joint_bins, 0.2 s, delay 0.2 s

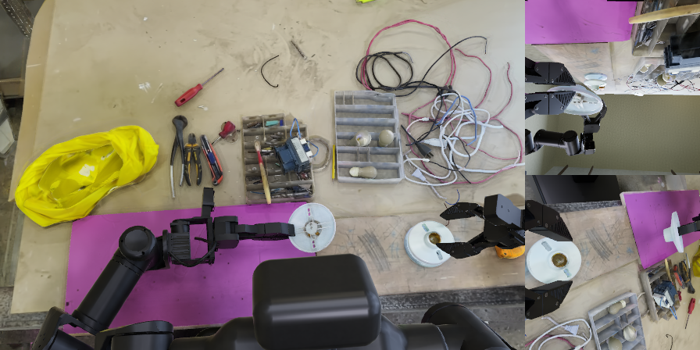R joints 53 -44 -51 -129 -11 21 81, 268 -377 144, 20 53 -82, 94 -34 1, 67. L joints -6 44 -26 -107 122 56 3, 294 -19 149, 0 -98 -19, -1 -19 98, 9. Camera -2 58 1188, 39 -2 -92, -8 -100 -1

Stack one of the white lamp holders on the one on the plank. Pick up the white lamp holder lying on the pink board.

125 127 131 130 123 125 129 161 133 126 135 113 50 119 72 0
